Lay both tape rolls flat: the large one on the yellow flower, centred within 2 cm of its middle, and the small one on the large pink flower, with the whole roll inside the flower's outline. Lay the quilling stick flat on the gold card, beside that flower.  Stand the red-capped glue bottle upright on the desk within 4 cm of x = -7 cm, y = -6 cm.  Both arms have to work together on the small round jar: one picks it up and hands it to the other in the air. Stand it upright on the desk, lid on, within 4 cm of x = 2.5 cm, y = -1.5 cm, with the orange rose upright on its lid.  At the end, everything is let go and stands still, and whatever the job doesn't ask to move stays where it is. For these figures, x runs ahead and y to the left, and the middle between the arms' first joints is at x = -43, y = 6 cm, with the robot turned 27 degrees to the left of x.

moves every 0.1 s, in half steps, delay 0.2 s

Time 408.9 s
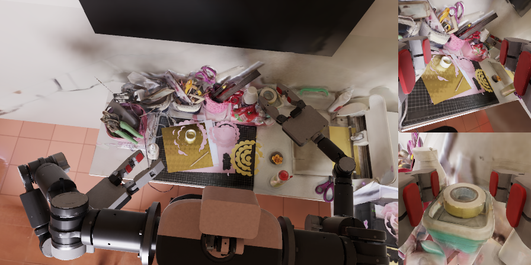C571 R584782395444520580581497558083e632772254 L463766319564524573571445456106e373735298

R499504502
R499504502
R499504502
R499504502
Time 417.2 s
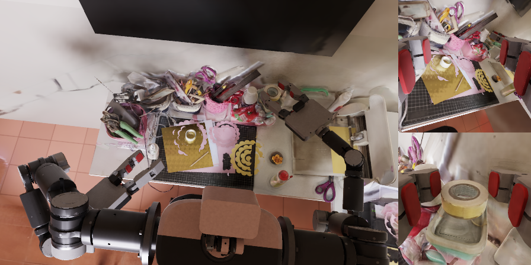C571 R584773396444528578581499558072e639768260 L463766319564524573571445456106e373735298

R503480499
R503482499497500498500
R500492500
R502496501
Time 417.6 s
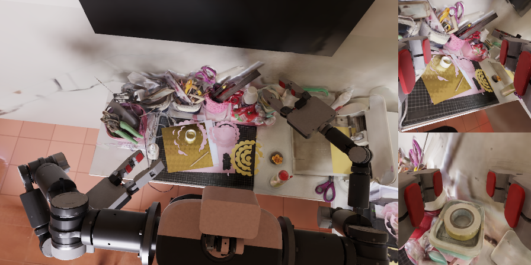C571 R585769395445531577581499558068e642765263 L463766319564524573571445456106e373735298

hold
hold
hold
hold
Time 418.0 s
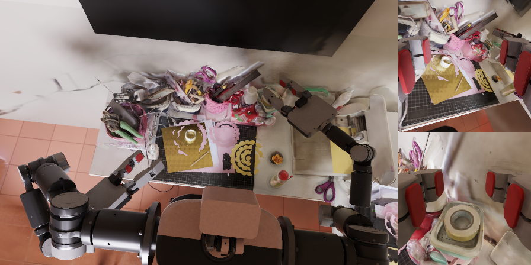C571 R585768396445531577581498558072e643765264 L463766319564524573571445456106e373735298

hold
hold
hold
hold
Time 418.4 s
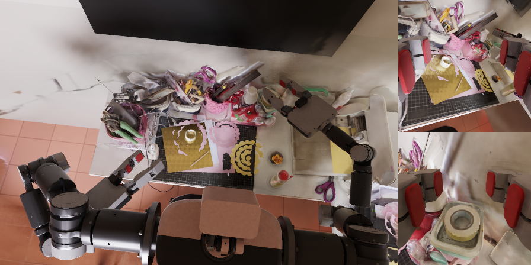C571 R585768396445531577581498558070e643765264 L463766319564524573571445456106e373735298

hold
hold
hold
hold
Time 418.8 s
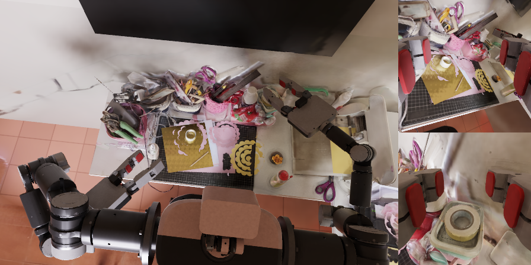C571 R585768396445531577581498558072e643765264 L463766319564524573571445456106e373735298

hold
hold
hold
hold
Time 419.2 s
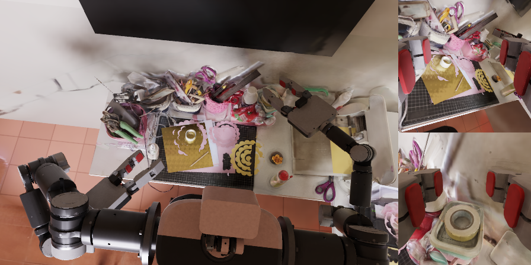C571 R585768396445531577581498558072e643765264 L463766319564524573571445456106e373735298

hold
hold
hold
hold
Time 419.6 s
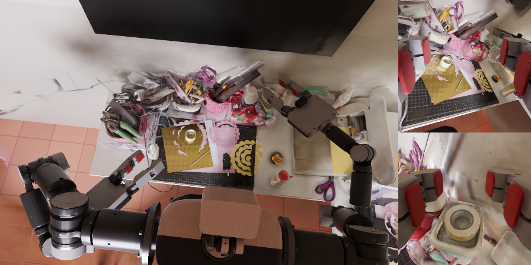C571 R585768396445531577581498558070e643765264 L463766319564524573571445456106e373735298

hold
hold
hold
hold
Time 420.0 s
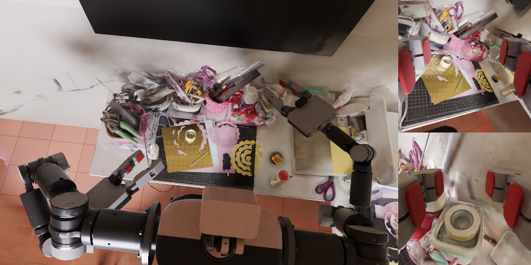C571 R585768396445531577581498558072e643765264 L463766319564524573571445456106e373735298

hold
hold
hold
hold
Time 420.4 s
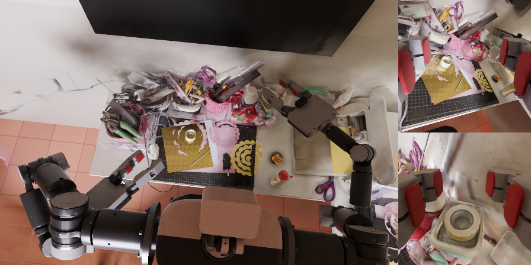C571 R585768396445531577581498558070e643765264 L463766319564524573571445456106e373735298

hold
hold
hold
hold
